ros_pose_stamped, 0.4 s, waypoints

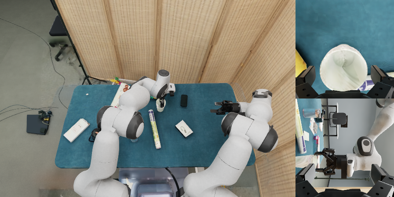R 519 -371 253, 0 100 1, 0 -1 100, 85. L 638 -34 115, 0 0 -100, -100 -10 0, 85. Camera -84 22 1249, 55 4 -83, 5 -100 -1
right_pose: {position: {x: 0.5189, y: -0.3712, z: 0.2533}, orientation: {x: 0.002, y: 0.703, z: 0.711, w: 0.001}}
right_gripper: {position: 0.0849}
left_pose: {position: {x: 0.6383, y: -0.0337, z: 0.1153}, orientation: {x: 0.741, y: -0.672, z: 0.001, w: 0.001}}
left_gripper: {position: 0.0849}

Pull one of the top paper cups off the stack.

right_pose: {position: {x: 0.5189, y: -0.3712, z: 0.2533}, orientation: {x: 0.006, y: 0.707, z: 0.707, w: 0.003}}
left_pose: {position: {x: 0.6362, y: -0.0318, z: 0.1173}, orientation: {x: 0.737, y: -0.676, z: 0.002, w: 0.001}}
left_gripper: {position: 0.0710}
